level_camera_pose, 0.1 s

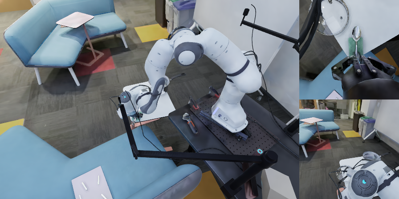R -107 1024 738, 8 95 29, 96 0 -28, 9. Camera 1057, 0 75 67, 100 0 0
R473756435508595529596500472009

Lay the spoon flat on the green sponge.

R473756435508595529596500472005
